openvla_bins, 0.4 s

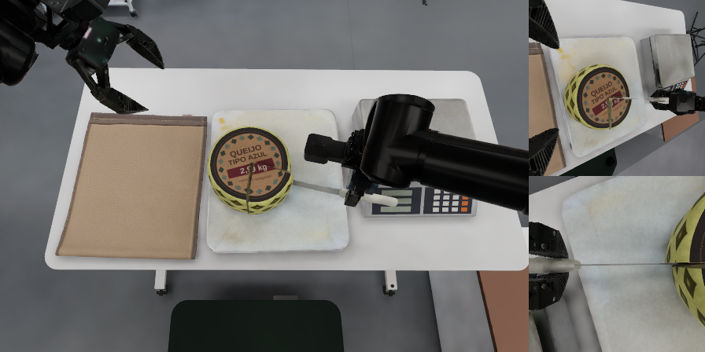R 204 45 829, 1 38 93, 28 -89 36, 16. L -197 -158 670, 62 41 67, -20 91 -37, 94. Camera 866, 1 -37 -93

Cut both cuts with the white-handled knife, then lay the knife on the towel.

129 109 79 128 128 128 0 128 128 128 128 128 128 255
